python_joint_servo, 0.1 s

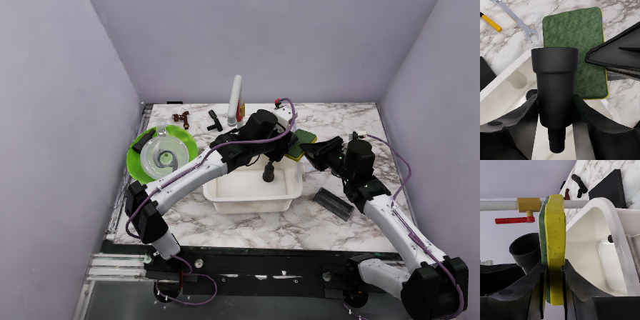R joints 18 65 47 2 -13 75, 337 -112 272, 81 52 -27, -13 -30 -95, 13. L joints -47 92 91 -28 -3 -9, 327 -35 290, 63 -59 -50, -64 -76 10, 37. Camera -162 30 974, 53 8 -85, 10 -99 -3
right.servo_j([0.319, 1.139, 0.825, 0.034, -0.227, 1.309])
right.gripper.move(0.013)
left.servo_j([-0.827, 1.612, 1.580, -0.489, -0.047, -0.154])
left.gripper.move(0.037)

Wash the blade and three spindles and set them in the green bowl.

right.servo_j([0.319, 1.133, 0.815, 0.049, -0.222, 1.318])
right.gripper.move(0.000)
left.servo_j([-0.826, 1.611, 1.578, -0.489, -0.036, -0.151])
left.gripper.move(0.000)
